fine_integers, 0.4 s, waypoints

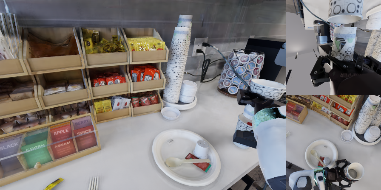R 463 20 220, 57 -82 3, 82 57 0, 82. Camera 277 549 416, 79 -39 -48, -43 -90 2
46346,2020,21977,7349,14123,-7606,8209

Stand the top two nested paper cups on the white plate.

53868,17611,19063,4800,16735,-4324,8248
